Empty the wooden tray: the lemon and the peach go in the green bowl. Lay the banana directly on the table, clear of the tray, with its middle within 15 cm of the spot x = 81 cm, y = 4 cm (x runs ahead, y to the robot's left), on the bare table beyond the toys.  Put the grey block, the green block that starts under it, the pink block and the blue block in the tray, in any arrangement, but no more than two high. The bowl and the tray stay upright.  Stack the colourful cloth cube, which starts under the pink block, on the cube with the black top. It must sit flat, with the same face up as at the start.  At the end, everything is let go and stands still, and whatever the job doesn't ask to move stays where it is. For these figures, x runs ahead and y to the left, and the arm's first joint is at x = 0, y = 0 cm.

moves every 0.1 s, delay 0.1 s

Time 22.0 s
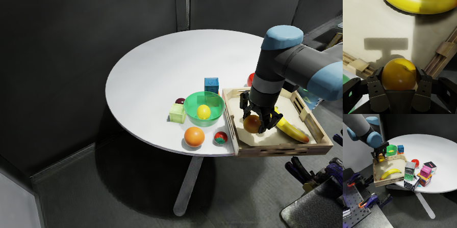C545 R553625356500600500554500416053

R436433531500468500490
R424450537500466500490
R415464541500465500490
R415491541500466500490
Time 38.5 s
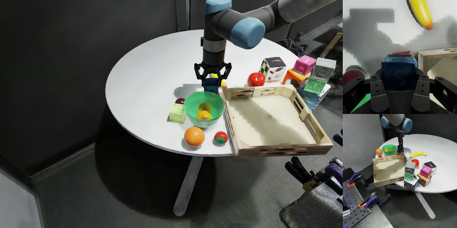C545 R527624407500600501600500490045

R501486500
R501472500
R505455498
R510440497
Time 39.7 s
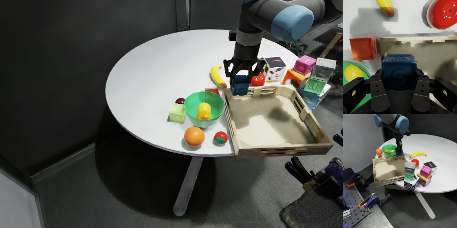C545 R553617396500600499600500497045

R522544492
R513540496
R507533498
R504528499
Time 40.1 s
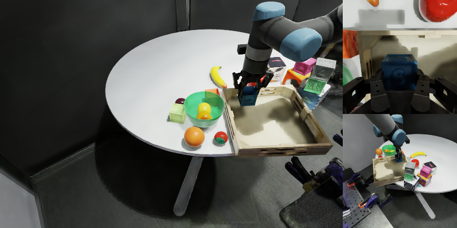C545 R559627393500600500600500499045

R503523500
R502519500
R502513501
R502509501
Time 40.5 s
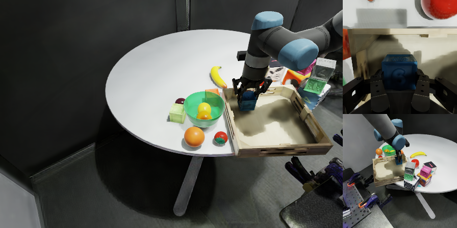C545 R560633393500600500600500499045

R502506501
R502504501
R502503501
R502502501
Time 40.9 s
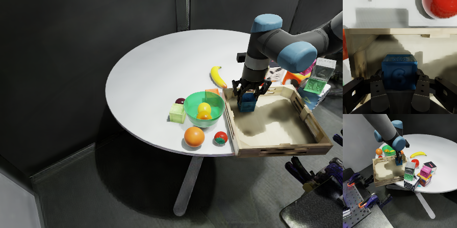C545 R560634393500600500600500499045

hold
hold
hold
hold
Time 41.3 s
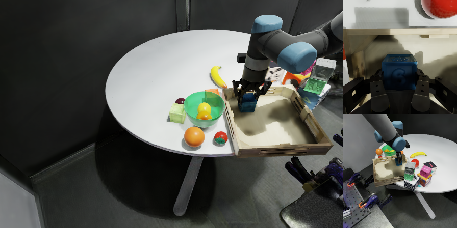C545 R560635393500600500600500498045

hold
R499499500500499500524
R499498500500499500524
R499497500500500500524
R499496500500500500524
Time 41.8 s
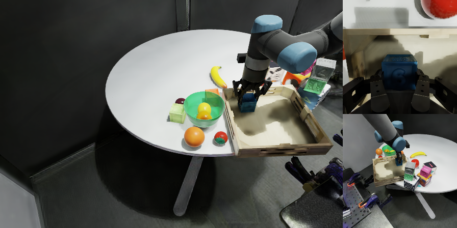C545 R560635393500600500600500499045

R499481500500500500524
R500465500500500500509
R509442500500505500505
R519423501500509500505
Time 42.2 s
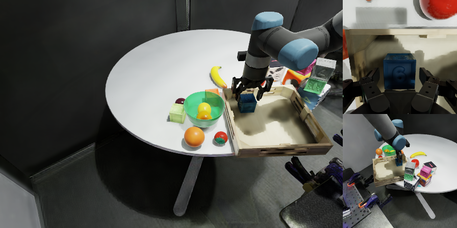C545 R561631393500600500600500499069

R539415502500515500510
R556414502500520500510
R573420503500523500513
R585427502500526500511
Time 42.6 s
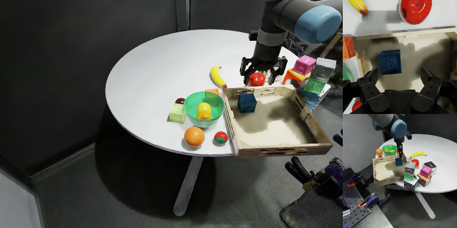C545 R568612394500600500599500488076

R594437502500527500508
R600444502500527500506
R604453502500526500500
R605460502500525500500
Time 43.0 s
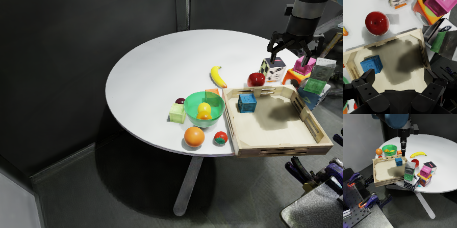C545 R590596396500600500594500467085

R594475501500521500500
R582488500500517500500
R557496499500512500500
R536500498500507500500
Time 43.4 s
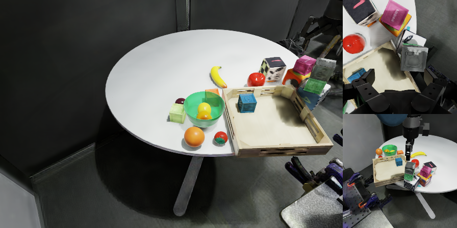C545 R615589397500600500586500449085

R520501498500504500500
R510501498
R504500499
R502500499
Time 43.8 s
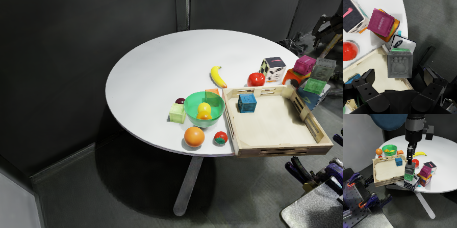C545 R620589397500600500585500447085

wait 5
R498513498
R497526496500501500500
R497535496
R497541496
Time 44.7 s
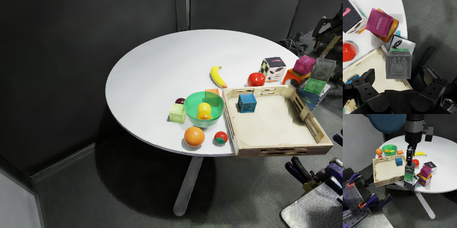C545 R620592396500600500584500446085

R497538497
R498534498
R498527499499500500492
R498522499499500500492
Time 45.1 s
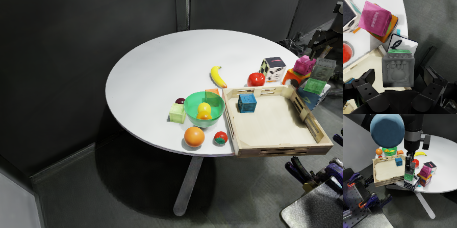C545 R620600396500600500584500445085

R498516499499500500484
R498512499500500501484
R498507500500499501460
R498504500500499501460
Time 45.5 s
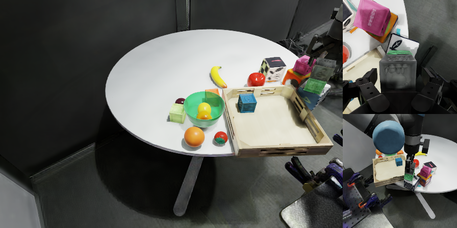C545 R620604396500600500584500445074

R498500500500499500460
R499498500499500500460
R499498499499500500460
R499498500499500500460
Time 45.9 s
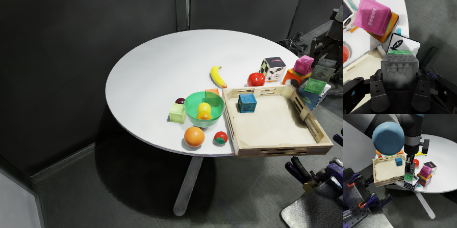C545 R620604396500600500584500446046

R499499500500500500460
R499499500500500500460
R499499500500500500460
R497489499
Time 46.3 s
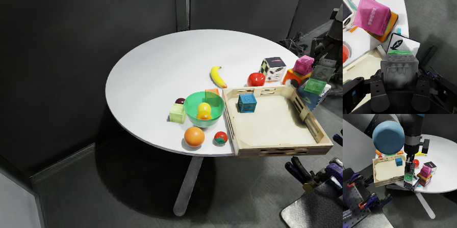C545 R620604395500600500584500445045

R494479498500498500490
R473478490500494500490
R453480482500490500490
R432491473500485500490
R418501466500482500490
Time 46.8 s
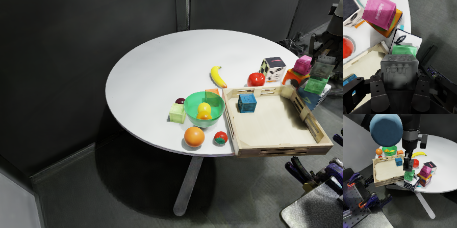C545 R614599393500600500586500449045

R410512462500479500490
R406520460500477500490
R406529460500476500490
R407536460500475500490
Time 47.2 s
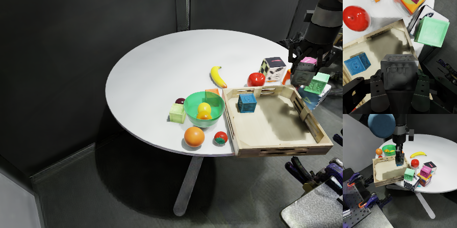C545 R594601385500600500593500463045

R412545462500476500490
R418552464500477500490
R432556469499480500490
R445557474499482500490
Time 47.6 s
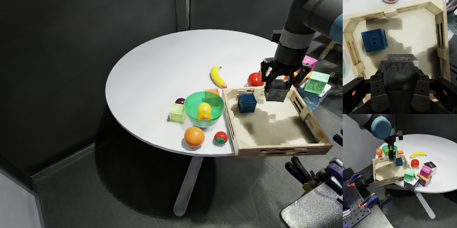C545 R572610376500600500598500483045

R461554481499486500490
R474550486500489500490
R484543491500492500490
R491537494500495500490
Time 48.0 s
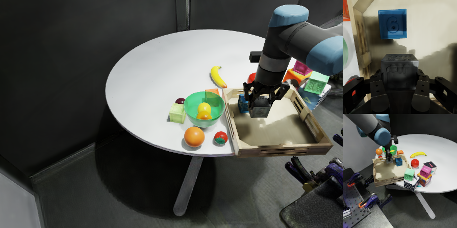C545 R561624371500600500600500496045

R495530496500496500490
R497525497
R499521498
R499517498
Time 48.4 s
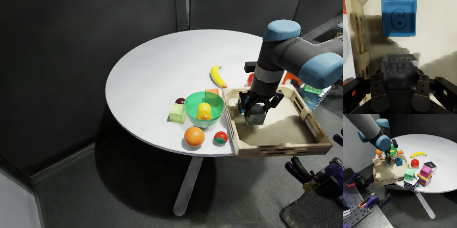C545 R560631371500600501600500499045

R500513498
R500509498
R500506498
R500504498
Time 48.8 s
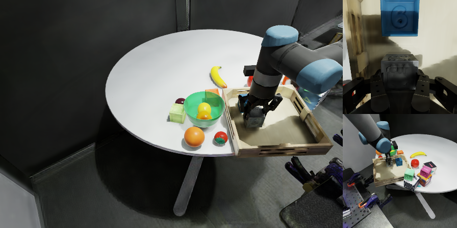C545 R560633371500600501600500499045

R500503499
R500502499
hold
hold
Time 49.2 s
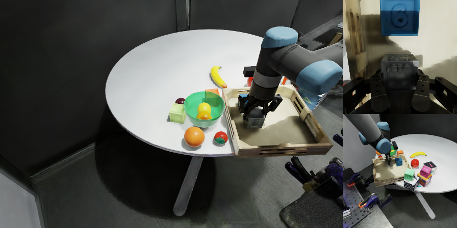C545 R560634370500600500600500499045

hold
hold
R500499500500501500524
R500499500500501500524
R500498500500501500524
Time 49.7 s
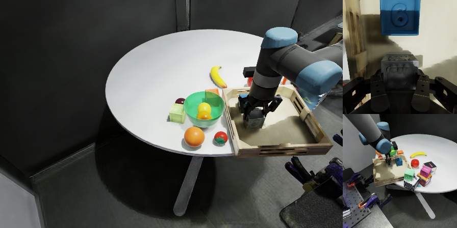C545 R560634370500600500600500499045

R500497500500500500524
R502484501500501500524
R504471502500502500509
R522459510500507500505
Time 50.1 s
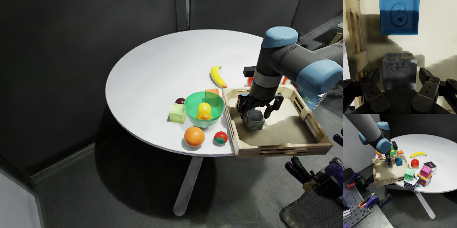C545 R560633370500600500600500499069

R539449518500512500505
R559448526500517500510
R573450531500521500510
R583455534500524500513
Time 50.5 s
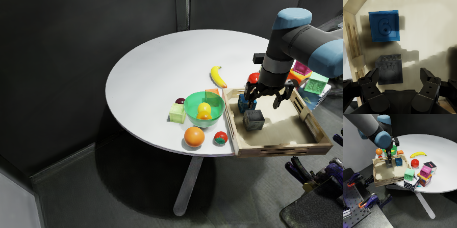C545 R568622374500600500600500491073

R588460536500526500511
R591464537500526500508
R593467537500527500506
R593469538500525500500
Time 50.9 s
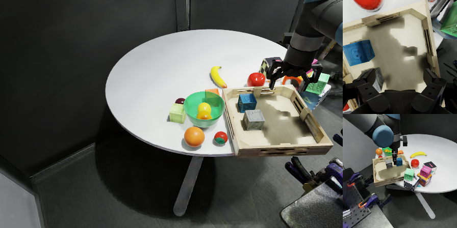C545 R588613382500600500596500471084

R592471538500524500500
R582475534500520500500
R572479530501516500500
R551485521501511500500
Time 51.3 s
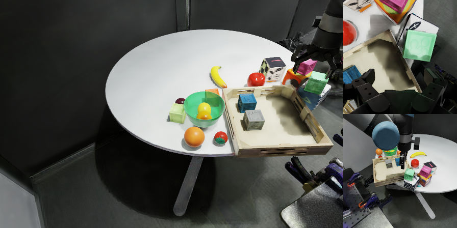C545 R609606391500600499588500452085

R533490514501507500500
R519494508501504500500
R510496505
R506497503
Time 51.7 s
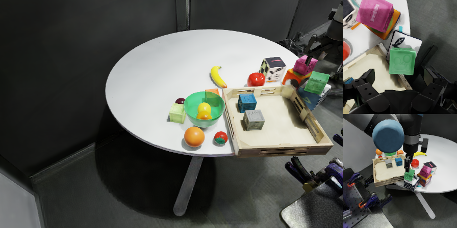C545 R618604395500600500584500446085

R504497502
R502498502
R501498501
hold
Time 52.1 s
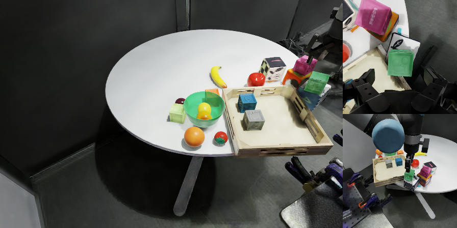C545 R619603395500600500584500446085

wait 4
R501514500499504500500
R502527499499509500500
R502536499499509500500
R502541499500507500500
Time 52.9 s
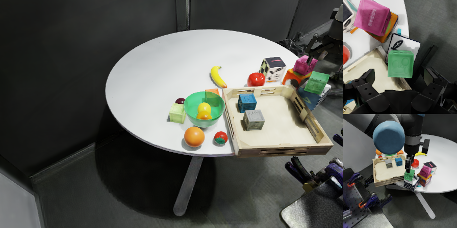C545 R619605396500600500582500443085

R502539498500505500500
R501535498
R501528498500501500492
R501523498499501500492
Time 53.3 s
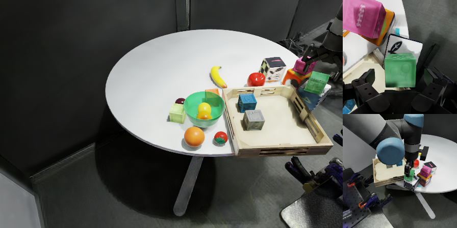C545 R620614396500600500580500439085

R501517498499500500484
R500512498499500500484
R500508498499500500460
R500505498500500500460
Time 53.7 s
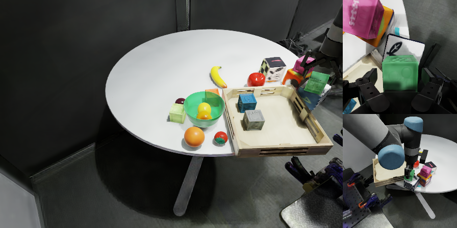C545 R620618396500600500579500439074

R500501498500500500460
R500499498500500500460
R500499499500500500460
R500499499500500500460
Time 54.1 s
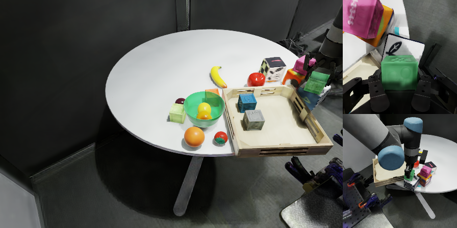C545 R620618396500600500579500439050

R500499499499500500460
R501499499499500500460
R499488498500499500490
R497476497500498500490
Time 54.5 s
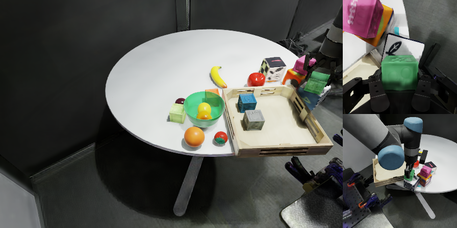C545 R620618395500600500580500439049

R478473484500490500490
R459472471500482500490
R439483458500472500490
R425493447500464500490
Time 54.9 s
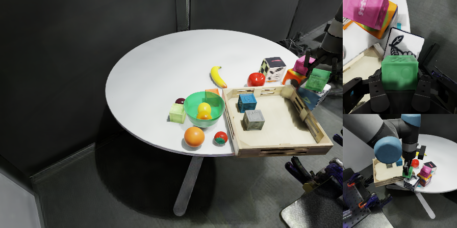C545 R614611391500600500585500447049

R419509442500460500490
R418520441500458500490
R429533449500463500490
R441542457501467500490
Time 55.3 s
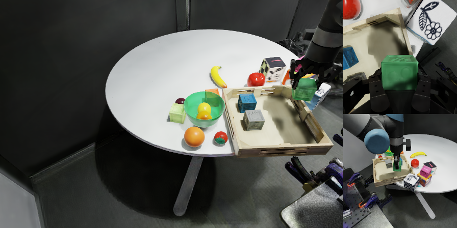C545 R595614378500600499597500477049

R460546470500476500490
R475547480500483500490
R486542488500490500490
R493538493500494500490
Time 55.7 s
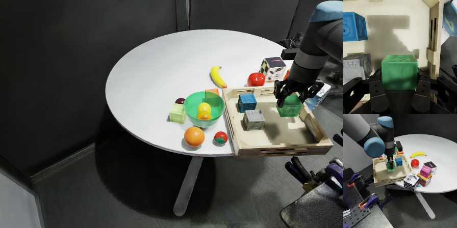C545 R586623371500600500600500495049

R496531496
R497526497
R498521498
R498517498
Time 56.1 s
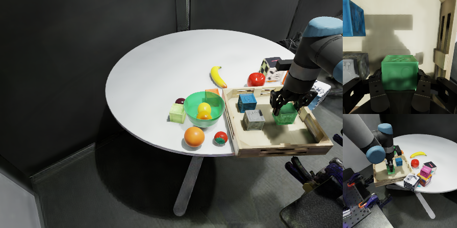C545 R585631370500600500600500499049

R499512499
R499508499
R499505499
R499504498
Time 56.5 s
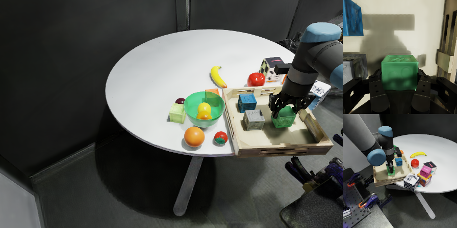C545 R585634370500600500600500499049

R499503498
R499502498
hold
hold
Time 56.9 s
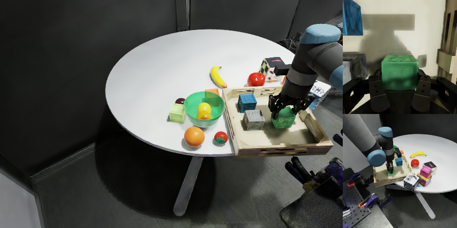C545 R585634370500600500600500499049

hold
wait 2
R500499501500501500524
R500499501500501500524
R500498501500500500524
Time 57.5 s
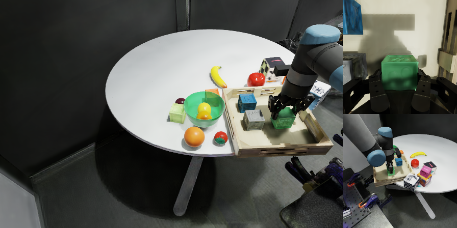C545 R585634370500600500600500499049

R500497501500500500524
R503484505500499500524
R505473508500497500509
R517461525501492500500
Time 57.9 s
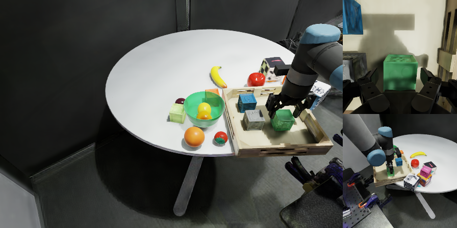C545 R585633370500600499600500500073

R528452541501488500500
R540449556501482500508
R548449567500479500508
R554450573500476500512
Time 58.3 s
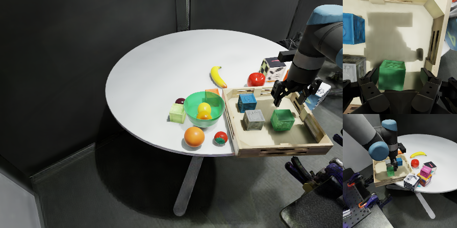C545 R590624378500600500600500509073

R557452577500474500512
R559455579500473500507
R560457580501473500500
R560461580501474500500
